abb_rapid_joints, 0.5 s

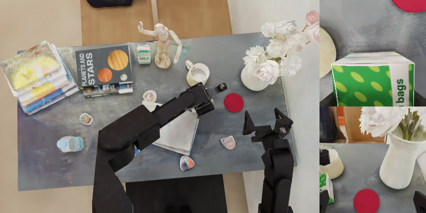R joints 9 13 -11 -125 -16 1 49, 385 -285 215, 93 0 -36, 0 -100 0, 99. L joints 62 0 -91 57 64 -10 -60, 474 -115 63, 8 -24 -97, -95 -32 0, 69. Camera 315 70 1002, 16 -2 -99, -10 -100 0
T_ROB_R: MoveAbsJ [8.6,12.7,-10.7,-125.2,-16.2,1.2,49.3], vmax, fine, tool0;
T_ROB_R: g_MoveTo 99.1;
T_ROB_L: MoveAbsJ [62.2,0.4,-90.6,57.0,63.7,-10.0,-60.2], vmax, fine, tool0;
T_ROB_L: g_MoveTo 69.4;

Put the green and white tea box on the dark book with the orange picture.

T_ROB_L: MoveAbsJ [67.9,-7.3,-85.6,70.6,66.5,-8.2,-63.0], vmax, fine, tool0;
T_ROB_L: g_MoveTo 64.3;
